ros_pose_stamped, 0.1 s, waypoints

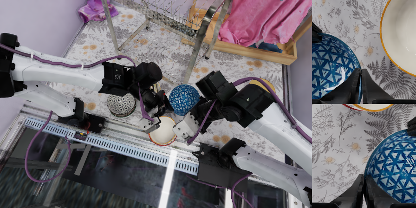R 104 -134 144, -3 44 -90, 52 78 37, 4. L 99 -56 135, -20 -76 -61, -44 63 -64, 3. Camera -135 -64 705, 39 11 -91, 26 -96 0
right_pose: {position: {x: 0.1037, y: -0.1340, z: 0.1443}, orientation: {x: -0.258, y: -0.939, z: -0.214, w: 0.073}}
right_gripper: {position: 0.0038}
left_pose: {position: {x: 0.0988, y: -0.0563, z: 0.1354}, orientation: {x: 0.165, y: -0.883, z: 0.397, w: 0.188}}
left_gripper: {position: 0.0028}

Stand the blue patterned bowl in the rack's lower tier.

right_pose: {position: {x: 0.1037, y: -0.1340, z: 0.1443}, orientation: {x: -0.257, y: -0.938, z: -0.221, w: 0.075}}
right_gripper: {position: 0.0238}
left_pose: {position: {x: 0.0983, y: -0.0568, z: 0.1361}, orientation: {x: 0.169, y: -0.884, z: 0.395, w: 0.184}}
left_gripper: {position: 0.0000}
